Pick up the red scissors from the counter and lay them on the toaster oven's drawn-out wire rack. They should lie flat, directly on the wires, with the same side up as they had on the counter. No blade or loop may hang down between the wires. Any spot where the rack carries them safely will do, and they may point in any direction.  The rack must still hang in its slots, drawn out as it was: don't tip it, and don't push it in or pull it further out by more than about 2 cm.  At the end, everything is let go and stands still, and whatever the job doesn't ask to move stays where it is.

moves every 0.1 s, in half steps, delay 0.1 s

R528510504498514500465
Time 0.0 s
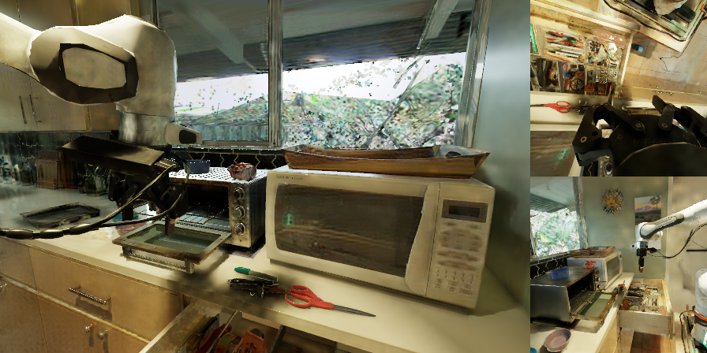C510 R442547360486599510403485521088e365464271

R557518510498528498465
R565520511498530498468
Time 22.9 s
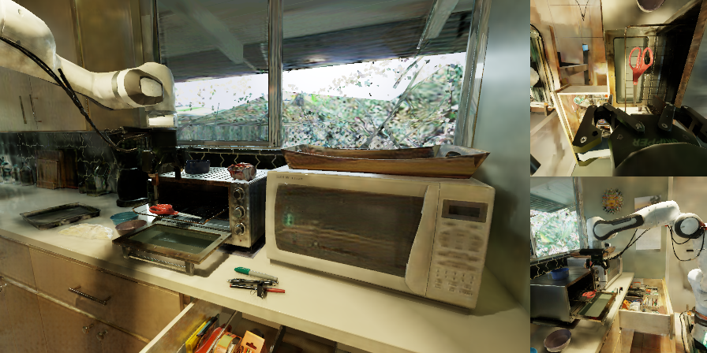C510 R421540435501600500540500591088e374470324

hold
hold
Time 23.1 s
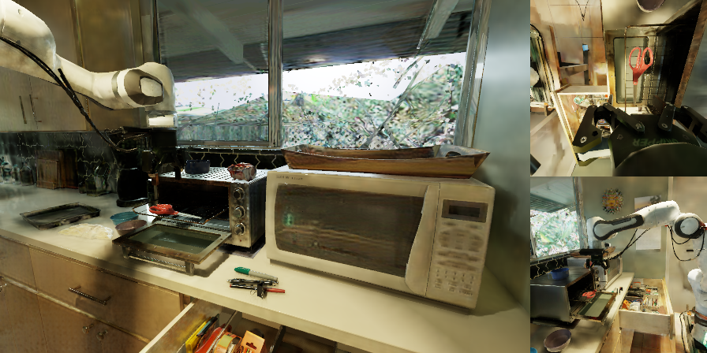C510 R421540435501600500540500591088e374470324

hold
hold
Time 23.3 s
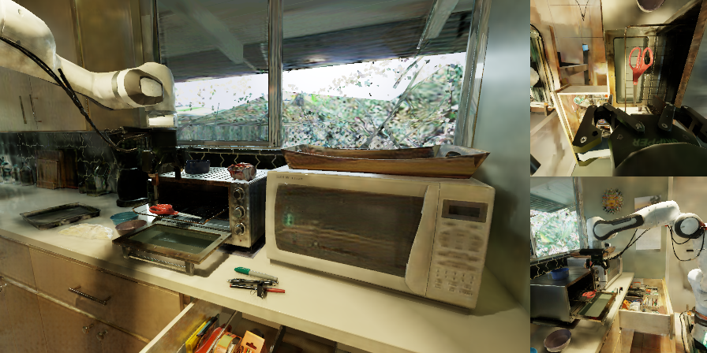C510 R421540435501600500540500591088e374470324

hold
hold
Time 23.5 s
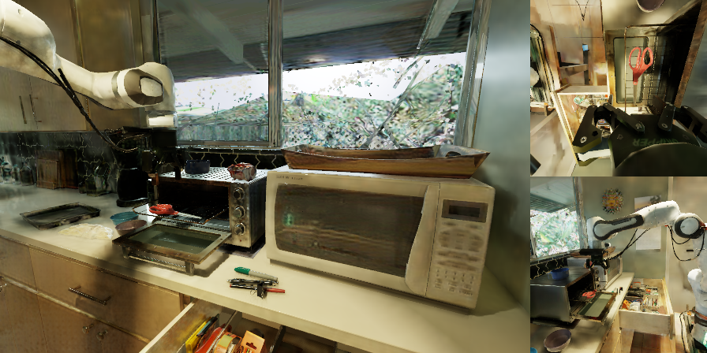C510 R421540435501600500540500591088e374470324

done
